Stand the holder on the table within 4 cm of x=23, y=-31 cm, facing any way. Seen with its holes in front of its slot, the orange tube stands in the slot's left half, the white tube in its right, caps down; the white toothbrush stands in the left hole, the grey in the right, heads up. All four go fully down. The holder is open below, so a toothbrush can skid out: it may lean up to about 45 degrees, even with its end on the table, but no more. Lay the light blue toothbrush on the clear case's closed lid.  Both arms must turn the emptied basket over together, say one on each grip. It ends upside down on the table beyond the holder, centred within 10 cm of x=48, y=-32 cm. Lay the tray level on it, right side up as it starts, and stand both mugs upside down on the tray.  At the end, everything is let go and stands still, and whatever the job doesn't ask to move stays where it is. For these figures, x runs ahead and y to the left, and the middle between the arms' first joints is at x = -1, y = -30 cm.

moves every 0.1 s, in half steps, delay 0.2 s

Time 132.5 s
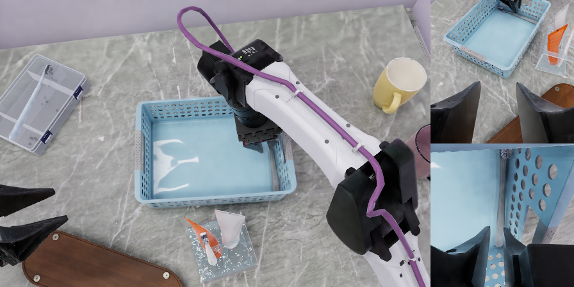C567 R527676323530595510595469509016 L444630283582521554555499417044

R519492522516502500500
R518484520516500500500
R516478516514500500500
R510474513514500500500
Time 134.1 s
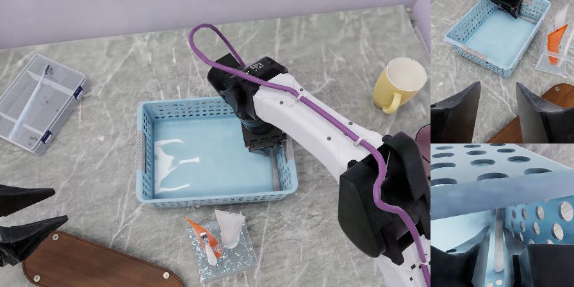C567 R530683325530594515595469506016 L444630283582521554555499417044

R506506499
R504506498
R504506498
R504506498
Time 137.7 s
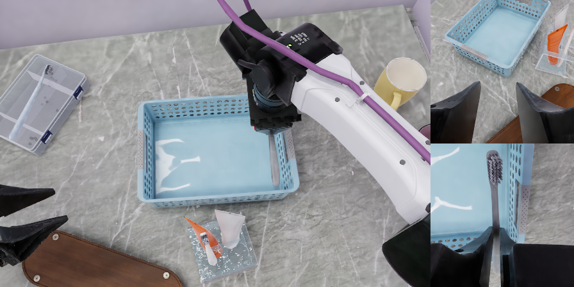C567 R526652324508595530599491504008 L444630283582521554555499417044

R487498508505498509492
R489496509505498507492
R489492511505498507492
R491488509505498507492
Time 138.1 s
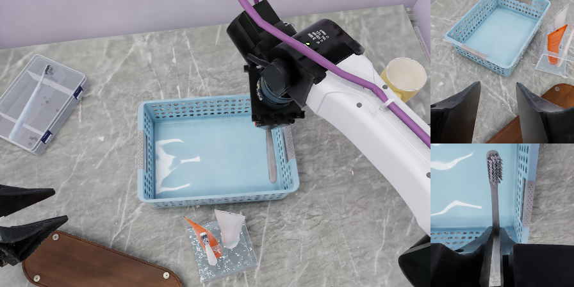C567 R524648324502594533600496505008 L444630283582521554555499417044

R493490507505498505492
R495490505
R500492502
R502492498
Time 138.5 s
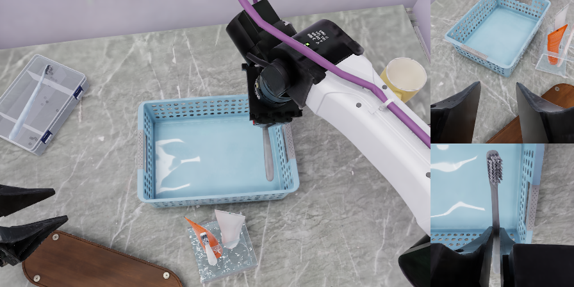C567 R522648325499594535600498506008 L444630283582521554555499417044

R502494496
R502492498
R502490498
R502492498
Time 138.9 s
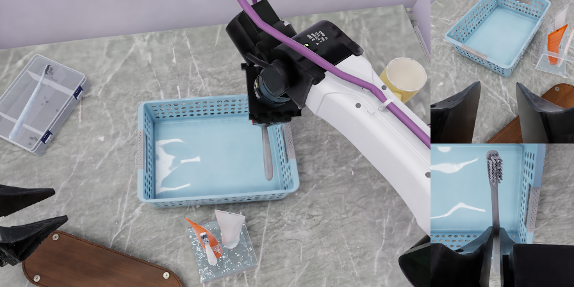C567 R522648325499594535600499506008 L444630283582521554555499417044

hold
hold
hold
hold
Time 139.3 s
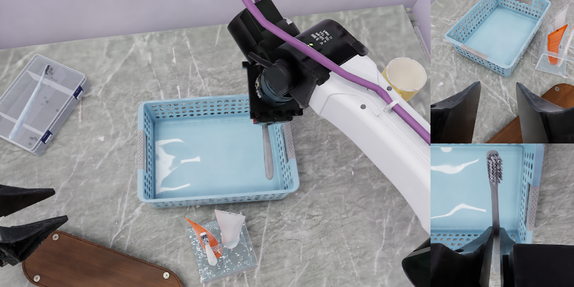C567 R522646325498593536600499506008 L444630283582521554555499417044

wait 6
R507486475514498504492
R512468449529496508492
R517444429545494511492
R503410440562492518492
R487402454570490523492
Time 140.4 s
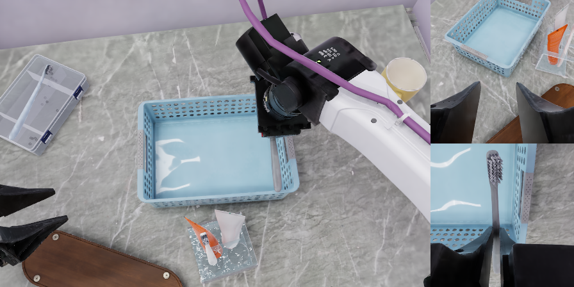C567 R527648318500593536600498506008 L444630283582521554555499417044

R489418460568492520492
R491440461563494516492
R487448460561494513492
R477452459563496514492
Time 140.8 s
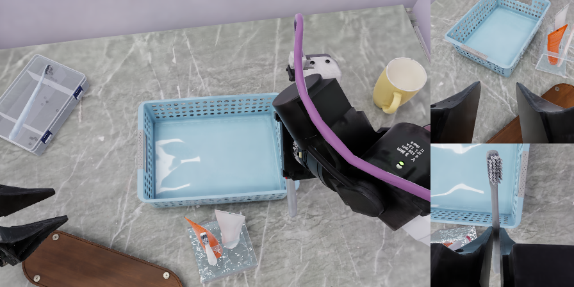C567 R529635304488579561599504514008 L444630283582521554555499417044

R471454460563496516492
R460462461562498518492
R454468462562500520492
R446474463562502520492
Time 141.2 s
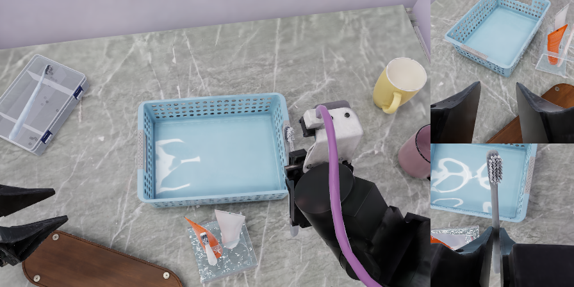C567 R528631293479560577597505523008 L444630283582521554555499417044

R442476461562504522492
R440474461562504524492
R446470463559506525492
R460464477547508526492
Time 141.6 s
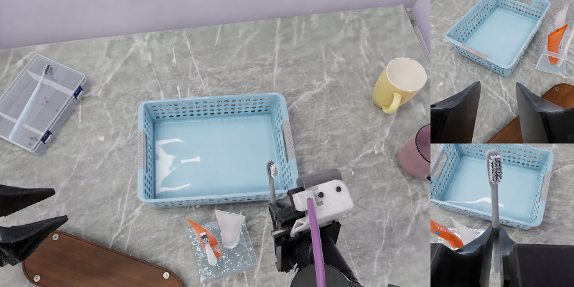C567 R520632283470537588595502532008 L444630283582521554555499417044

R468466484539510525492
R472474484532510522492
R474488481528506517492
R478492483520504515492
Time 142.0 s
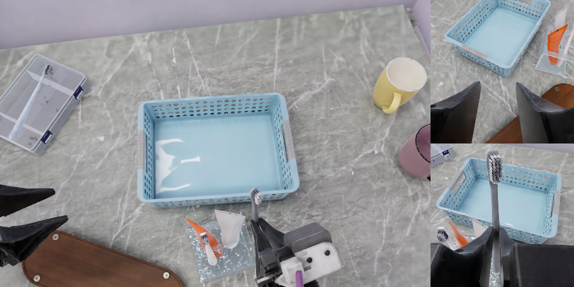C567 R514630277467514593594501534008 L444630283582521554555499417044

R487494490512504514492
R491494495507504513492
R491506495505502509492
R489520493
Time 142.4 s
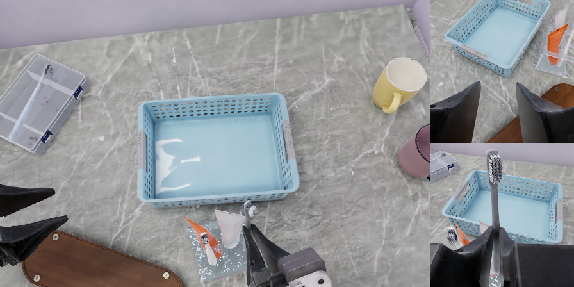C567 R512630275467504594595502533008 L444630283582521554555499417044

R489528493
R487526492
R489520493
R489516493
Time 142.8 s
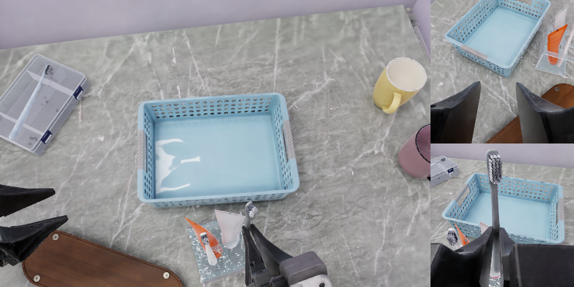C567 R512631275468501595595503531008 L444630283582521554555499417044

R491512493
R491510493
R491512493
R491512493
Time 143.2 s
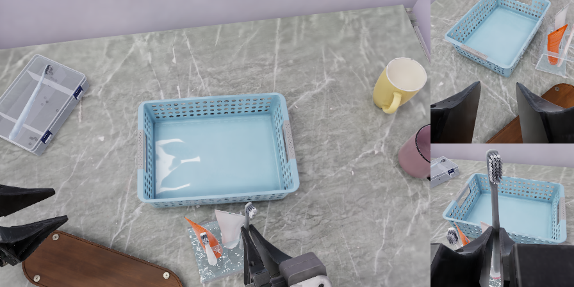C567 R512632275469501595595504531008 L444630283582521554555499417044

R493512493
R497508496
hold
hold
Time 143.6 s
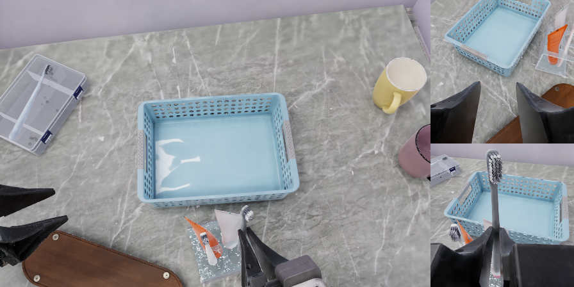C567 R511633275468501595595504532008 L444630283582521554555499417044

hold
hold
hold
R500514498
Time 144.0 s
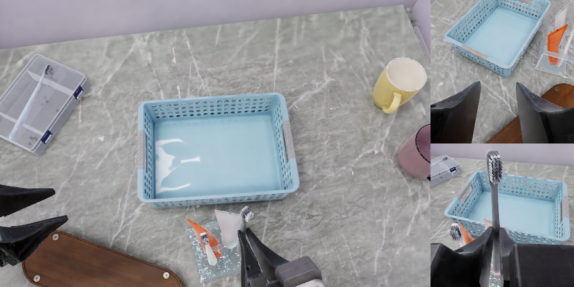C567 R511633274468501595595504532008 L444630283582521554555499417044

R500526496
R498542496
R498546498
R498548500
R498548500501500508492
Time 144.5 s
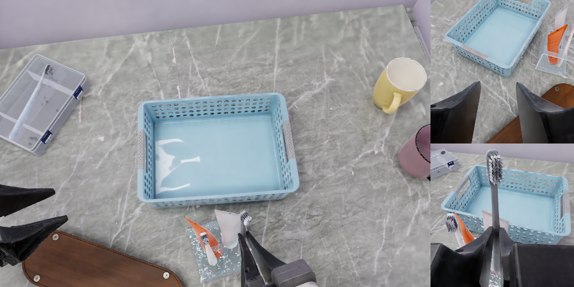C567 R511639274468502595595501532008 L444630283582521554555499417044

R496544500501500510492
R496534500501500512492
R494520501500500514492
R496504502500500514492
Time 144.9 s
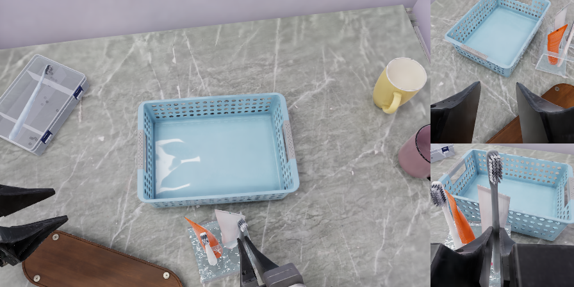C567 R511649274468503595595498532008 L444630283582521554555499417044

R496504502501500512492
R498504500501500510492
R498510500499500506492
R498512500
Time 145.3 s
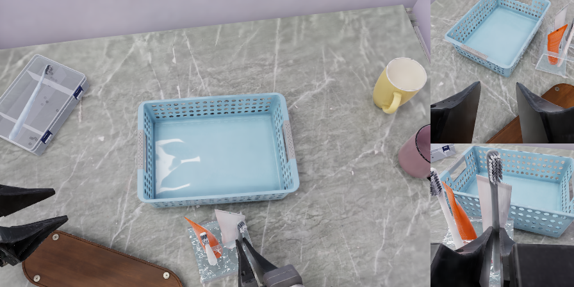C567 R510652274468502595595502532008 L444630283582521554555499417044

R498512500
R498514502
R498512502
R498504500499500506492
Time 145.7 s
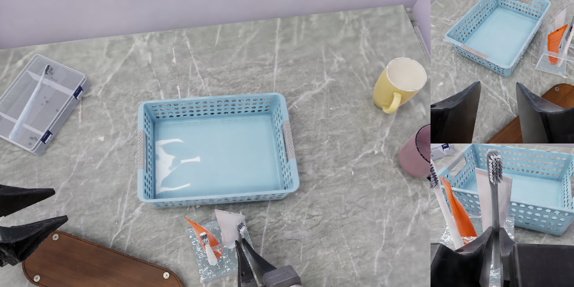C567 R511655274468502595595501532008 L444630283582521554555499417044

R496498500499500506492
R498496500
R498498500
hold
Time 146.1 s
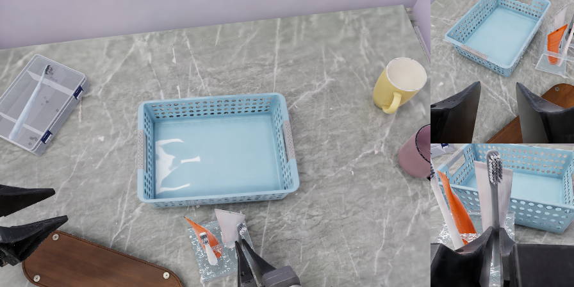C567 R511656274468501595595502532008 L444630283582521554555499417044

hold
R498498500500500504514 L505512513513504508488
R498498500500500504511 L509526525528508516488
R498498500500500504510 L514538538542510521491
L515546544551512524500
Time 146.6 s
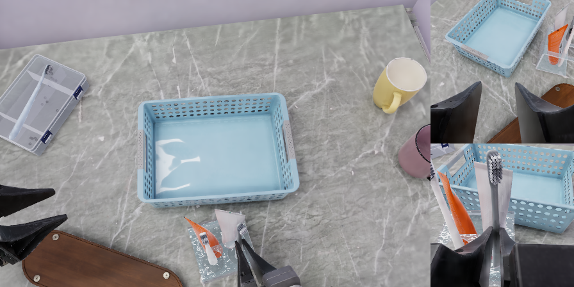C567 R510656274468501595595502532013 L444630283582521554555501417037

R507498477 L512542552557512527500
R518498454500500498500 L509536558561510530500
R530494437 L509534560563510532500
R544490439 L509532560565510532500
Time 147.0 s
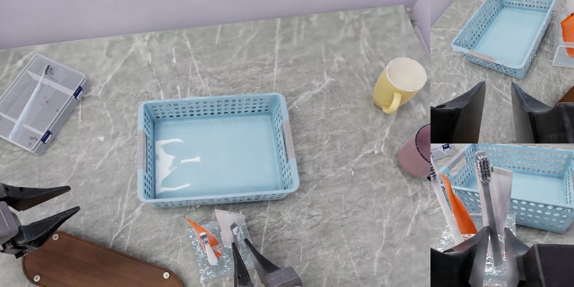C567 R510656272467501594594504533019 L447638287583517553549521415032

R569482466502506498500 L509530558565508532500
R590480489502508498500 L507530555563508530500
R580484506502508496500 L507520543551506524500
R571484517504502486500 L507518543553506527500
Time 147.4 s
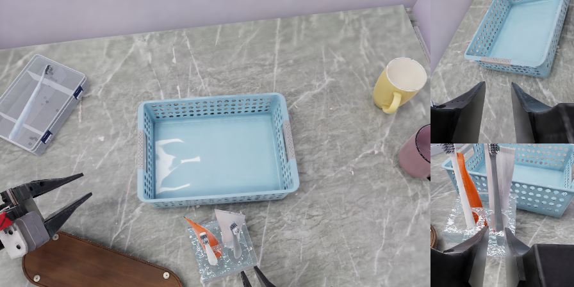C567 R516656262464501593593502536019 L449644294585514551540546421032

R558490521505496474500 L509522543555506527500
R559500525505488456500 L513532546559508529500
R555512529505482440500 L515540546559508529500
R552528533505476426500 L514536548563508530500
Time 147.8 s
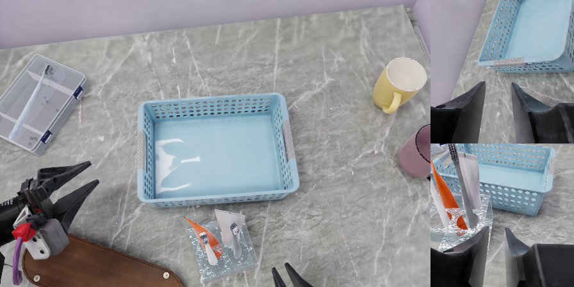C567 R527652264466501594594503534019 L450648300586512549530566432032

R554546533504470414500 L514530548567508530500
R554558539505464408500 L514528548567508530500
R553560543505458408500 L514522550569508530500
R541558543507452412500 L513514556571508531500
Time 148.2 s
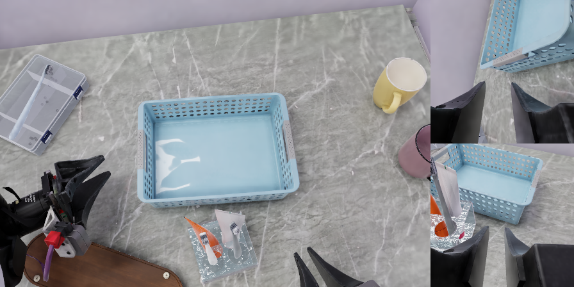C567 R535647270461504592592492539019 L453657305588510547519582447032

R523560539506444416500 L513510560573508531500
R502554534507436424513 L513514558573510531500
R490536531509430441513 L516518554569510530500
R478514530515426458510 L514508538554506523500
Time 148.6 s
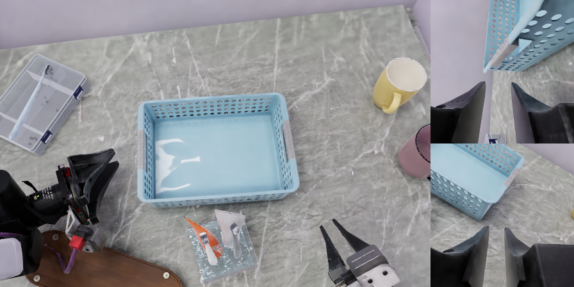C567 R546651281457514589581463545020 L454664312589509544505595470032

R468500530522422466500 L511496524537504514500
R464480534533422478500 L507488511523502509500
R463458540546424487500 L505488511517500506500
R465438542561428493500 L505490509512500503500
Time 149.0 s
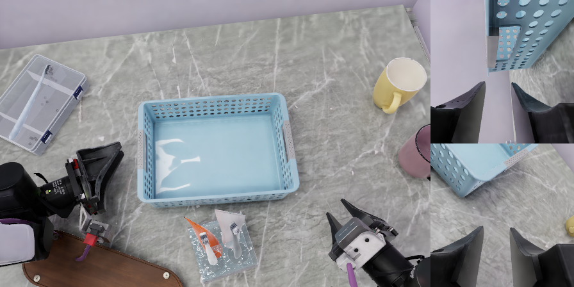C567 R552660289447530579560448560031 L456667316590508543496599490032

R468426545573432497500 L505492509510500503500
R473420543583440498500 L505496509506500503500
R479416542589448501500 L503500506
R487416543591454497500 L500504504
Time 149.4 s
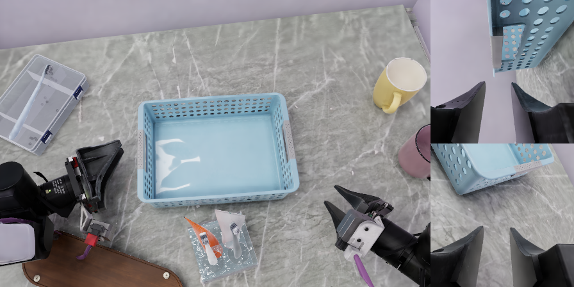C567 R551664296430527566541440569031 L456665317590508543494600495032

R493412543593456493500 L498506502
R492416553592458487500 L498506502
R490424563589458481500 L498504500
R484446563583460478500 L498504500
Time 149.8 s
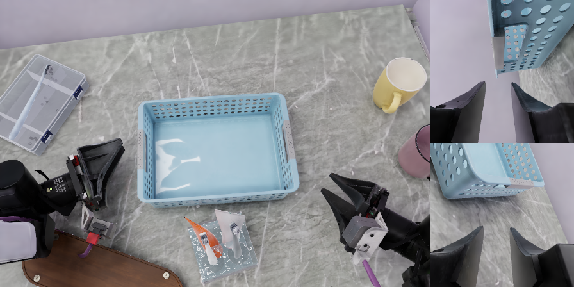C567 R551664301419513557530426560031 L456665317590507543493600497032

R483472558576464475500 L498504500
R480498552565468476500 L500504498
R478506548561472479500
R481500538553478482500
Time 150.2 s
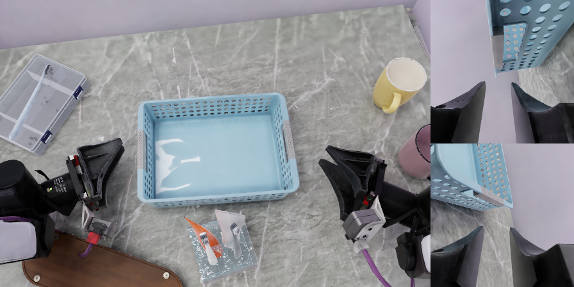C567 R549660312411504546515408536031 L456665317590508543493600497032

R482498530544480485500
R481496522536482486500
R479498520528484487500
R482508516517486490500
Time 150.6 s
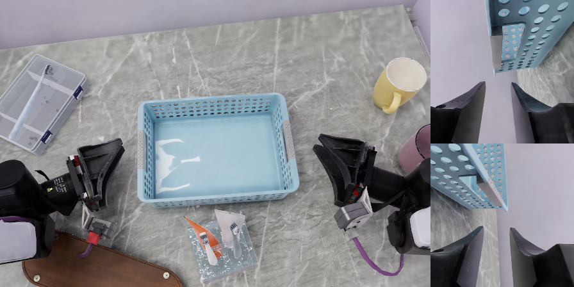C567 R547662319408503540504402517031 L456665317590508543493600496032

R484516512511486491500
R486518512507488493500
R488516513507488493500
R486514512505488493500
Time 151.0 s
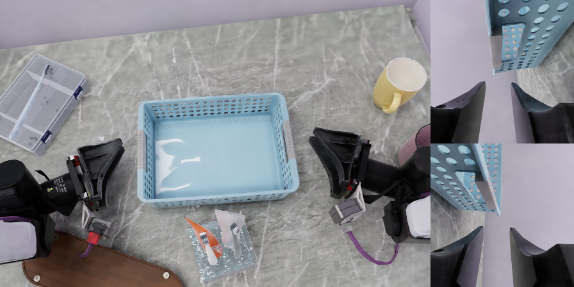C567 R545662322407504537499400506031 L456665317590508543493600496032

R489512509505488495500
R490510503500490496500
R492508499498490498500
R492506497498492500500
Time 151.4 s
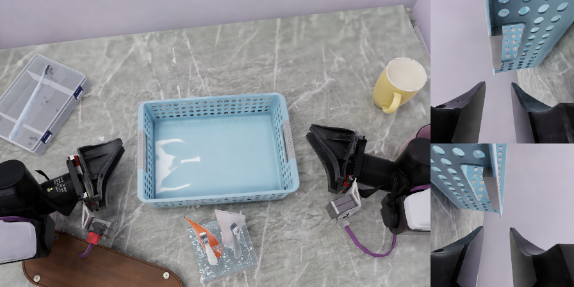C567 R545664324407506536495400502031 L456665317590508543493600496032

R494502497498492500500
R494498499500492502500
R494500499500492502500
R496498498
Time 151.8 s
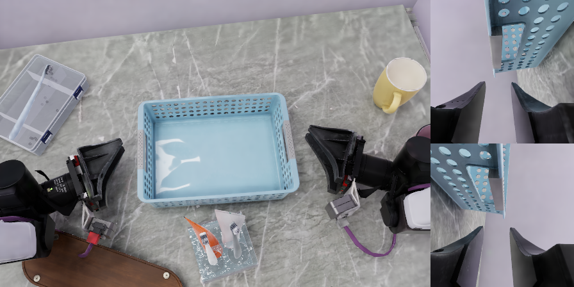C567 R544665324406507534494400503031 L456665317590508543493600496032

R498502496
hold
hold
hold
